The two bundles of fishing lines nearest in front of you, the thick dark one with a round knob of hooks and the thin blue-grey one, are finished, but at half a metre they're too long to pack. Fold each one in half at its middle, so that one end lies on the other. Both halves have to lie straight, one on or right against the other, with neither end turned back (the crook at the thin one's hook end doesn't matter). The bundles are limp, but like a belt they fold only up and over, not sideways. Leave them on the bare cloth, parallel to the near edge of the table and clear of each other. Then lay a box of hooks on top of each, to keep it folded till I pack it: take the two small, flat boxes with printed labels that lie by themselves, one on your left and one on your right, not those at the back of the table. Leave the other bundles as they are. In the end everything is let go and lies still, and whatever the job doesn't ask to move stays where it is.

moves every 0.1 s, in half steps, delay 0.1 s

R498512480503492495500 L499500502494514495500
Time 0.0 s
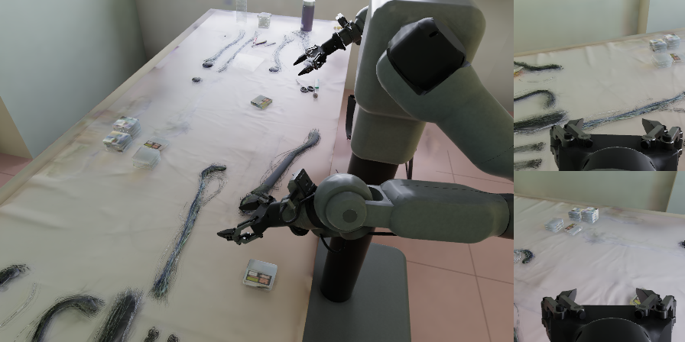C541 R540652572418557489488501599090e651632503 L487651379429558540550503586089e627608342

R496522457506484492500 L497500503489528491500
R495526445505480490495e545458520 L493500498485532490500
R496528445505480490495e554446528 L495502497485530490500e428440404
R502534443506478486494 L496502501486530489500e425432407
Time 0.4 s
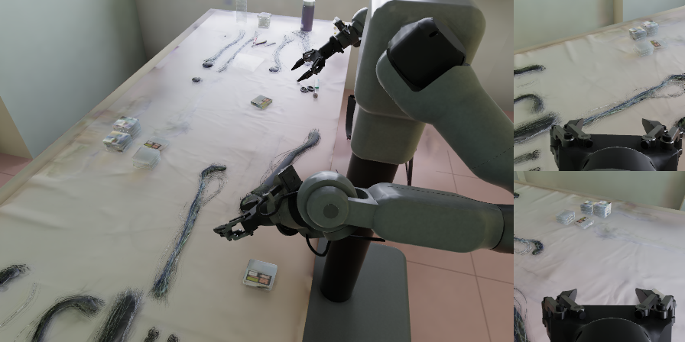C541 R538656564422561484478498598088e655628505 L486650380441565548566505575089e617604330

R500532444507478488500 L498506501486532487500
R496528445507478490500e531456535 L494506502486532489500
R496528445507480490500e533450542 L492506500485530490500
R500530444507478488495 L492508502485532490500e407434446
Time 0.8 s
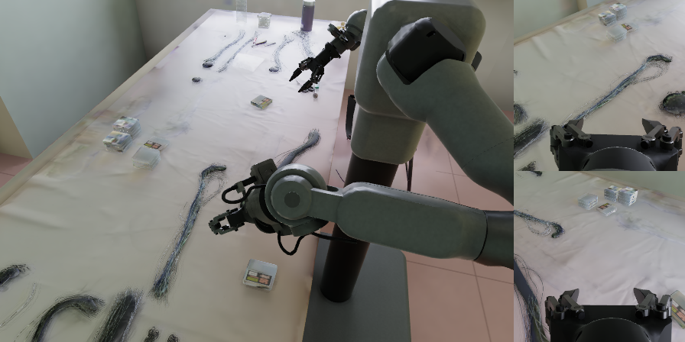C541 R537662553430567477465495593084e661621511 L486651381458574553582506557089e600592314

R498528442507478488495 L493508504485532490500e403428451
R496528445507480488494 L495510504486532487500
R495526445505480490500e507472544 L493508506486532487500
R495526445505478490500e504470549 L489510505486530489500
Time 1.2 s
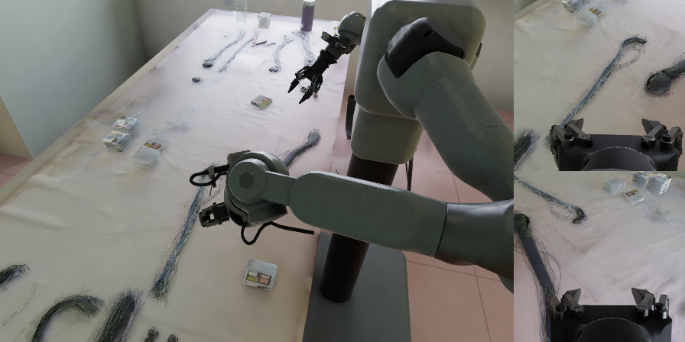C541 R536668542439574471452495587078e663615518 L485652383477582553594503535089e580580306

R498528444507478488500 L489510505486530489500
R496528445507478490495 L481524520491528492500
R495526445506478492495 L470534534496526495500
R495522454506482492495 L470542540501518496491
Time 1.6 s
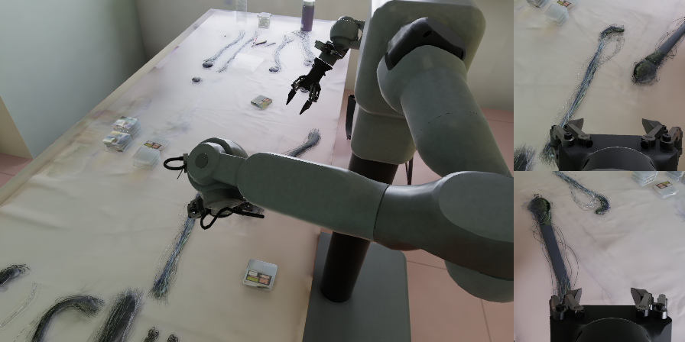C541 R536674531450580466439495579074e662612526 L481655387493586550599499514089e559571305

R495518460506484492500 L466544541504512499491
R496516464505486494500 L471550542506510498493
R496508478503492497500 L483532521503506497500
R498508478503492495500 L485532519501504498495
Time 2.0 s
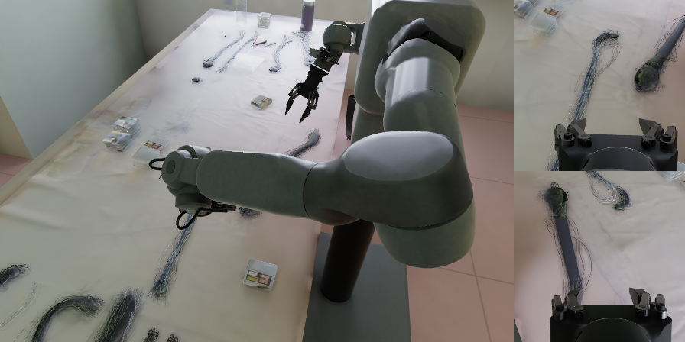C541 R535678524457583465432496573071e659611533 L475663397499585553600499504081e539562309

R496514472505488494500 L475540536504506499495
R494516466505484494500 L471548544504508499500
R496508478503490497500 L483532521
R496508478503492497495 L483532521502504499495
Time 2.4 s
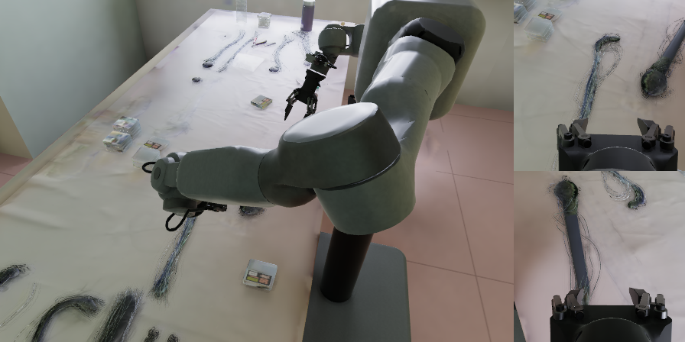C541 R534680518463585464426497568071e656611538 L470670404502583556600498500076e525558316

R496514472505490494495 L473540537504506501495
R496516464504486493500 L467546545504508501500
R496508478503490497500 L478530525
R496508480503490497500e480514510 L478530525502504499495
